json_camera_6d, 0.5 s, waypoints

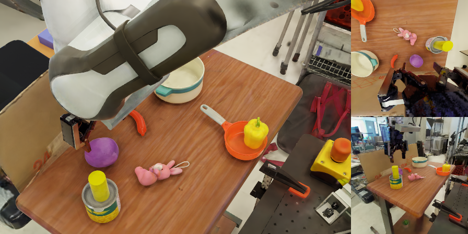R -133 30 793, 0 63 78, -60 62 -50, 88. Camera 743, 0 -63 -77
{"arm": {"position": [-0.133, 0.030, 0.793], "rotation": [0.798, 0.467, -0.380, -0.602, 0.623, -0.499], "gripper": 0.088}}

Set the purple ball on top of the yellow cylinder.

{"arm": {"position": [-0.150, 0.070, 0.863], "rotation": [0.798, 0.466, -0.382, -0.602, 0.617, -0.507], "gripper": 0.088}}
